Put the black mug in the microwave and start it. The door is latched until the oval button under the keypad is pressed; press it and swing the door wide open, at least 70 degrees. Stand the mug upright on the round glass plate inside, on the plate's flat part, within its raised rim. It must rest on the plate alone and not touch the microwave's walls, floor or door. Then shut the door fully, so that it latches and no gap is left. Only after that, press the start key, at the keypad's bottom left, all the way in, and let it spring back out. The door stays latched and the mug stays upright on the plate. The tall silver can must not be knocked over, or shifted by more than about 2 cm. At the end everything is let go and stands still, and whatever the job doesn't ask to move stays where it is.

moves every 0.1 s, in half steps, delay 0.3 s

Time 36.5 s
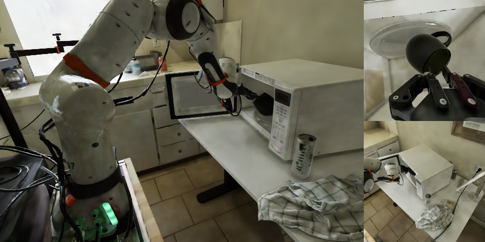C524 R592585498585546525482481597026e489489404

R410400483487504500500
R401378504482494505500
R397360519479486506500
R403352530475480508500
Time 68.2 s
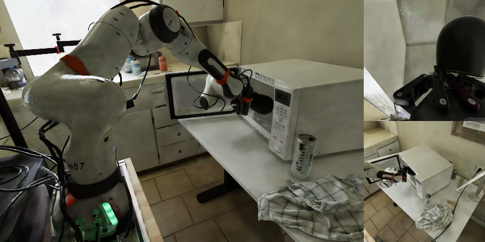C524 R595584505586511550486599502008e476498419

R500494491512508505492
R499486480524514512492
R500480469536522518492
R498474461542528521492
R496470457545530522492
R494468454548532523492
R498468452548532523492
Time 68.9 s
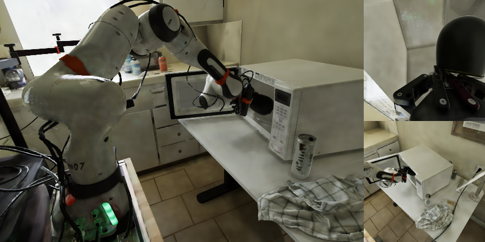C524 R596584503587511548483598509008e476497419

R499470449549534522492
R500472451549534520492
R500476453547534521492
R501480454547534521492
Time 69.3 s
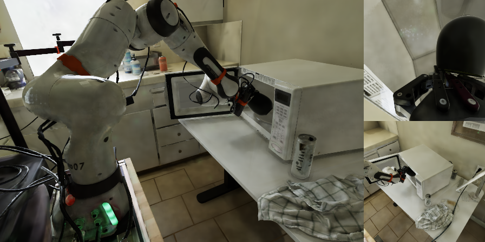C524 R595580498592513538473591532008e475492417

R501484454547534521492
R504486455547534521492
R505490457547532521492
R506494459547532521492
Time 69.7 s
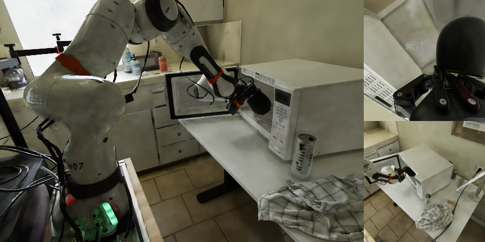C524 R595577493594517528470579554008e475488414

R507498461545532522492
R506504463545532522492
R505506466546532524492
R506510468546532524492
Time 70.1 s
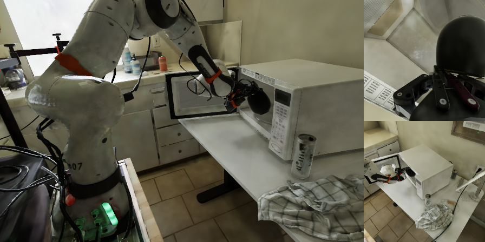C524 R596576489596521519471563572008e476485412

R507510470547532525492
R510510470546530524492
R511510474546530524492
R528516479540526520492
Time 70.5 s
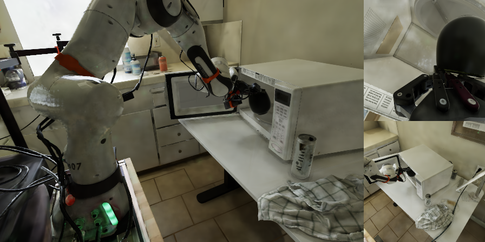C524 R597576485595528511477545586008e478484410

R545522486534522518492
R554526495524516512492
R559530501518512509492
R558538508512508505492
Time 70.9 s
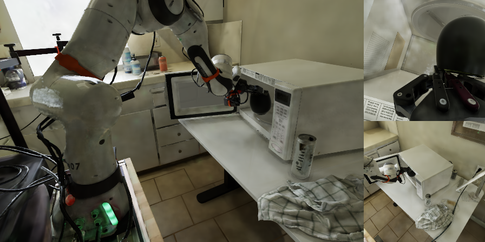C524 R599577481593536505484527595008e480483407

R556542514509506504492
R544538516508506503492
R540534517506506504492
R538532517506504504492
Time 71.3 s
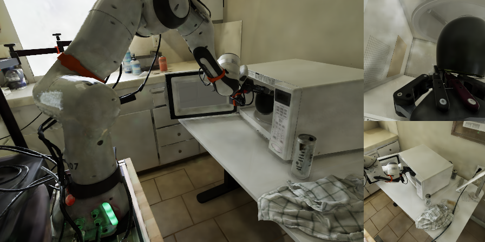C524 R606578479592538504487521597008e484486406

R532528515506504504492
R531526511506504504492
R530526510505504504492
R528526510505504504492
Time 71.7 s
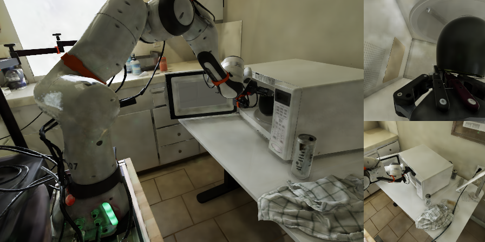C524 R610580479592538504487521597008e486490407

R526526511505504504492
R525528510506504504492
R523528510506504504492
R522528509505504504492
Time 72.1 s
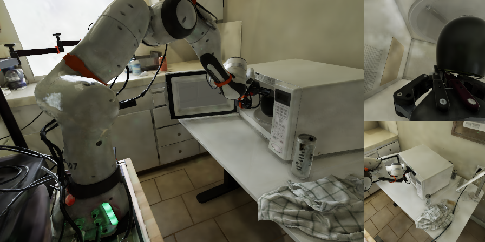C524 R613581480592538504487520597008e488493407

R518526509505504504492
R515524508505504504492
R512522510506504504492
R511520508506504504492
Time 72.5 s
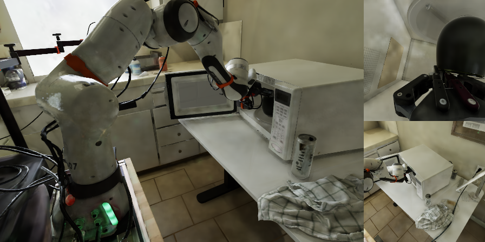C524 R615582480592538504487520597008e489494407

R509520509506504504492
R508520507506504504492
R508518507505504504492
R507514505
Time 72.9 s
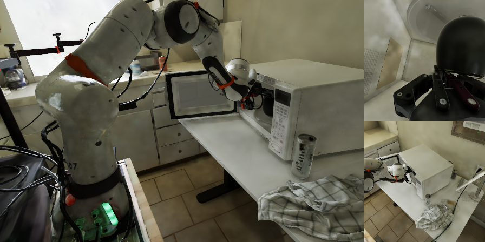C524 R615583480592538504487520597008e490495407

R506508504
R503502501
hold
hold
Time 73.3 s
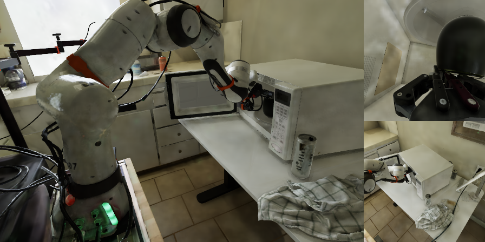C524 R616585481592540504488518598008e491497408

R496500497
R496500497
R496500497
R496500497
R496500497
R496500497
R496500497
R496500497
R496500497
R496500497
R496500497
R496500497
R496500497
R499500498500500500519
R499498498500500500519
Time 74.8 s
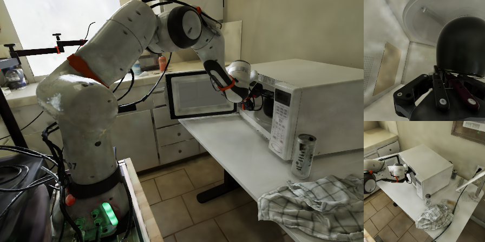C524 R617585481592540504488518598008e491498408

R499498498512506501518
R498504496523512502509
R498508496535516502500
R497510495541518501500
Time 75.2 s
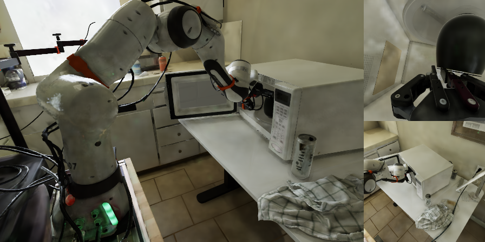C524 R617585481592539504488518598018e491498408

R499510494544520502500
R500510491546520501500
R500508491534514501500
R499508494520510499500
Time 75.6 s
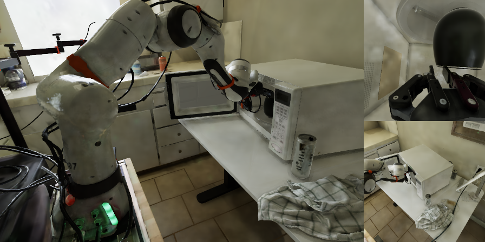C524 R617584482592540504493506600027e491498408

R499508494511506499500
R498506496506504499500
R499506494506502499500
R499506494
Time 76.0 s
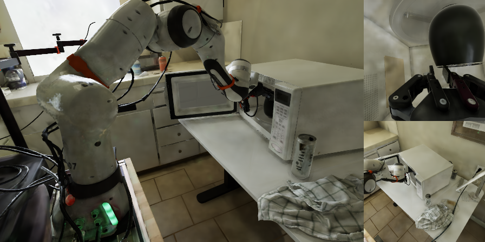C524 R617584481592540504501489599027e491498407

R499506494
R501502497
hold
hold
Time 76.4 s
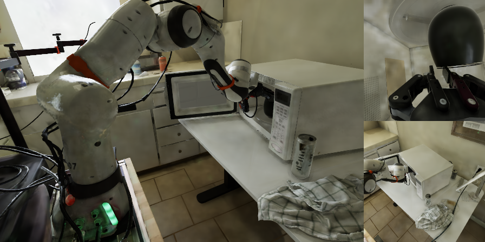C524 R617584481591540504502486599027e491498407

hold
hold
hold
hold
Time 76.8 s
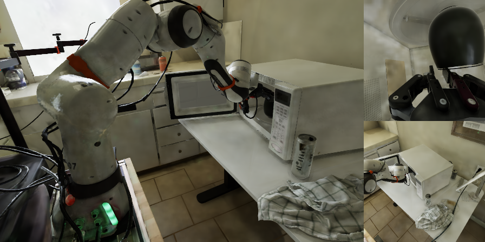C524 R617585481592540504502485599027e491498407

hold
R493498499
R487496500
R479492499
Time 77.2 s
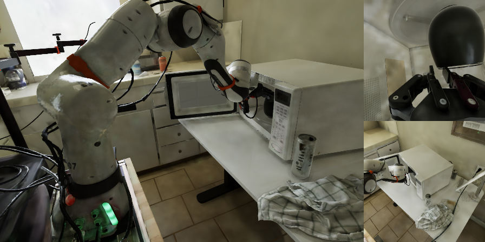C524 R617585481592539504502485599027e491497407

R473488500
R468484499
R463482499
R460482496
R457482495
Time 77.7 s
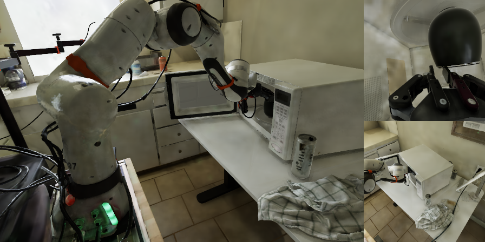C524 R615584481592540504502485599027e490496407

R452480493
R447478493
R434472494
R424468492
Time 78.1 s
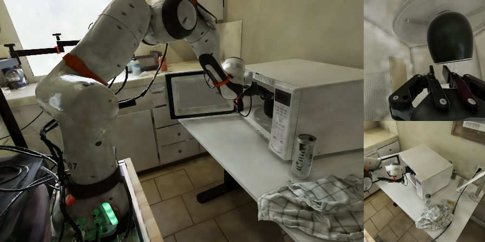C524 R610582481592540504502485599027e487491407

R413462493
R407456494
R404454493498502501500
R430464491
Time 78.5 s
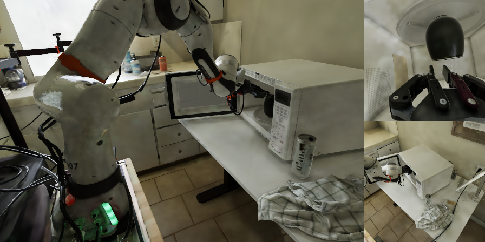C524 R601579481592540505501485599027e483484406

R433464496497500504500
R435462504495498507500
R429458511494498510500
R446466508494500510500
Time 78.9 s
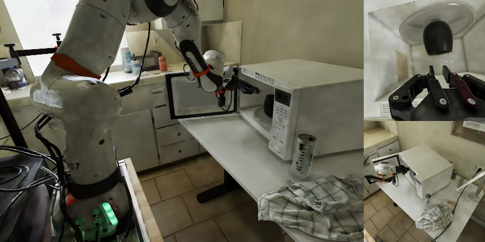C524 R588573483592539506500486599027e476476404

R436454524489494514500
R429444541483488520500
R417432561480480526500
R407424577480476531500
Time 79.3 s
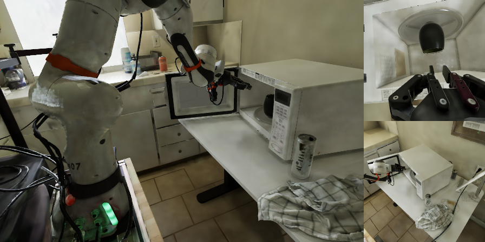C524 R578567486591541508497487599027e471470401

R414430573483474529500
R425442568484476526500
R436452564485476523500
R461474547489482519500
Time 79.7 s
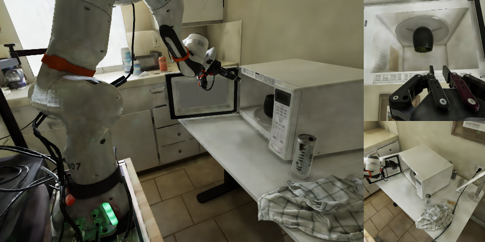C524 R566557495585551511489496599027e466465397

R465476554491482518500
R465476563491480518500
R457470574490478521500
R471474562495484516500
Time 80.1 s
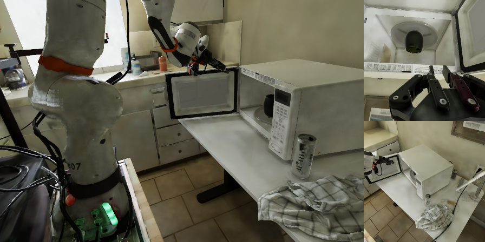C524 R554550502579559515479502598027e463462394

R471474566495482516500
R470476569492480515500
R460474579491478518500
R474482567494484514500
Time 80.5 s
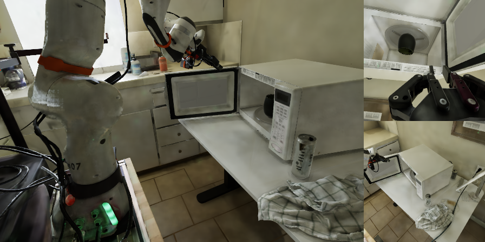C524 R547546510574565519470506595027e462461394

R474486572494484514500
R474494576491482514500
R467496589490478516500
R480500575493484513500
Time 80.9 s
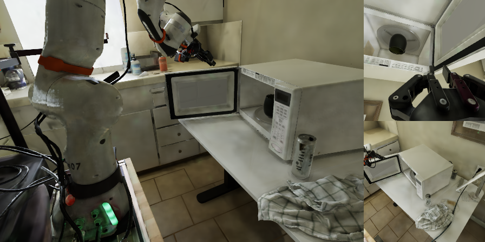C524 R539541517568569524460508592027e461461395

R480502580493484513500
R478504583491482514500
R468506595490480516500
R480506580494484514500
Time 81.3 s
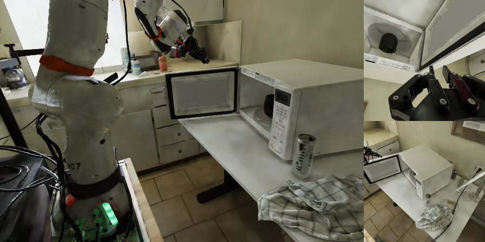C524 R532539524563573527452510587027e461463397

R478508583493484513500
R476508589493482513500
R465508599491478514500
R475508583493484513500
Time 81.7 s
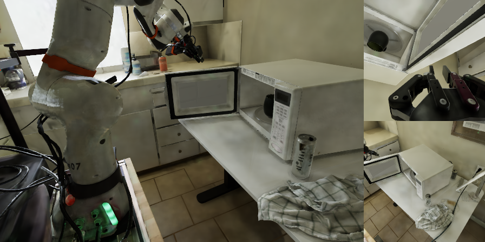C524 R525538533558576529443512582027e462466401

R479534578495484512500
R484556574495486512500
R483570572493486513500
R492558558495490512500
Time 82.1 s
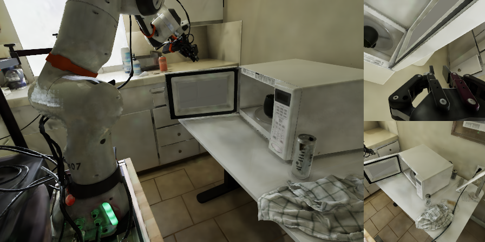C524 R518538543552579531435514575027e463471406

R500556545498494510500
R507552532500498509500
R511550526502500508500
R513546525503500505500
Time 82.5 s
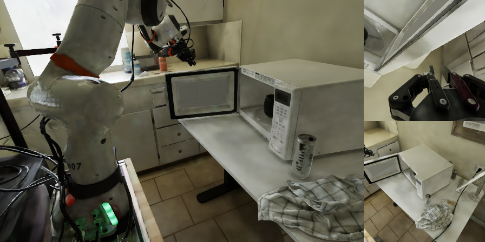C524 R514545549548581532430515570027e465477411

R513542525505500504500
R514536527505500504500
R514532527506500504500
R515530526506500504500
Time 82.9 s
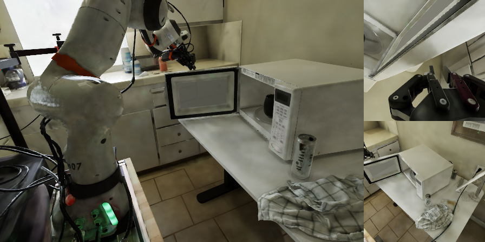C524 R514551549547583530429515569027e465479413

R516528528508500503500
R517530525508500503500
R519524524507502501500
R520518521507502501500
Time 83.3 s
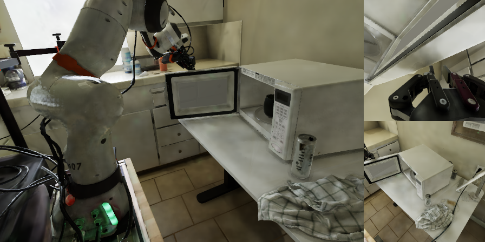C524 R513555550546584530429515569027e466481414

R520514521507502501500
R518510522507502501500
R518510522507502501500
R518510522507502501500
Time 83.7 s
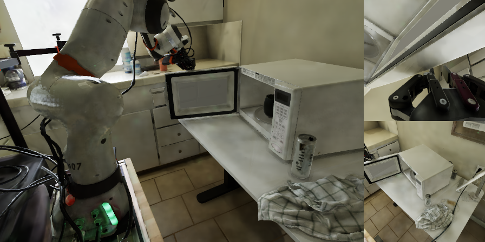C524 R513557550545584530428514568027e466482415

R517510520507502501500
R512508519
R505504513
R499500507
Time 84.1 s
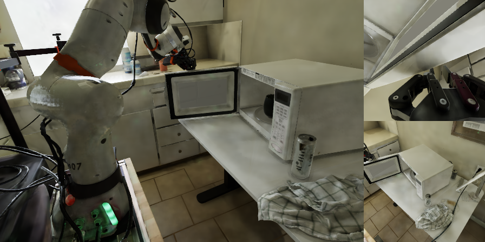C524 R515558551546583531429513569027e466482415

R496496502
R497496499
R498498496
R497500495
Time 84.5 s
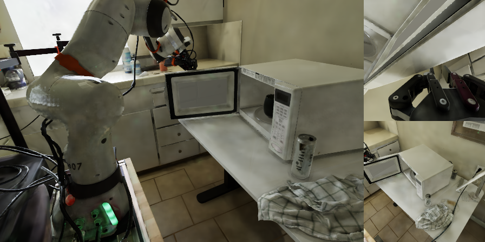C524 R516559553546583533429512569027e467484416

R499502494
R499502494
R499502494
R499502494
